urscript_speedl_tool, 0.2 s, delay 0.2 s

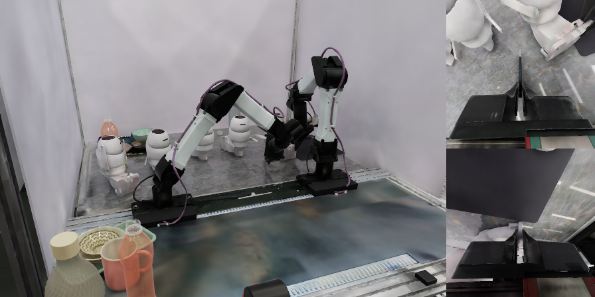R 329 534 1383, 15 99 5, 56 -4 -83, 10. L 190 539 1264, -10 51 85, 98 17 1, 7. Camera 584, 0 37 93, 100 0 0

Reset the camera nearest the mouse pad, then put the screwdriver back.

speedl(in_tool([0.000, 0.000, 0.000, 0.00, 0.00, 0.00]), a=5) # right
rq_move(254) # right
speedl(in_tool([0.174, -0.081, -0.042, -0.55, 0.04, 0.07]), a=5) # left
rq_move(255) # left
